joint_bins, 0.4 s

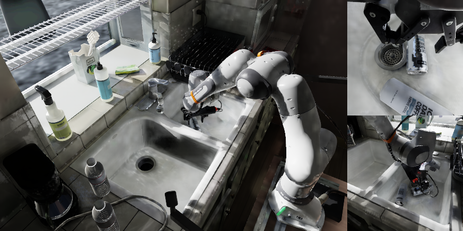R joints -11 32 -11 -114 7 147 20, 567 -233 -127, 1 -3 -100, -73 -68 1, 76. Camera 109 718 907, 39 -62 -68, -85 -53 -2

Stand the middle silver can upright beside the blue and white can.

125 141 132 132 129 137 127 222
